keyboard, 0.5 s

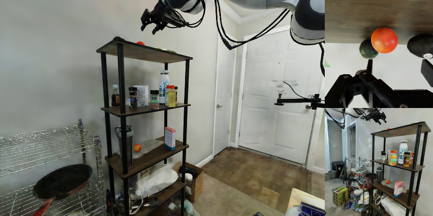R -83 -290 777, -60 46 65, -73 2 -69, 73. Camera 149, 0 17 98, 100 -1 0

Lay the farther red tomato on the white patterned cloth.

> a7 f1 w7 x1
